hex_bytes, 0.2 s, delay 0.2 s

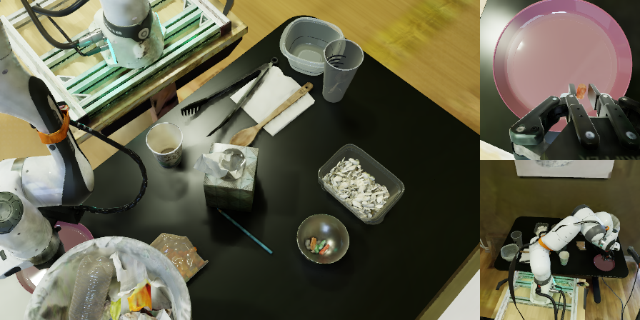R -402 1142 317, -1 100 0, 98 1 -21, 25. Camera 1168, 0 89 46, 100 0 0

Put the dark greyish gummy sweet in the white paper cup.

91C8A063C7FB8546C5A23
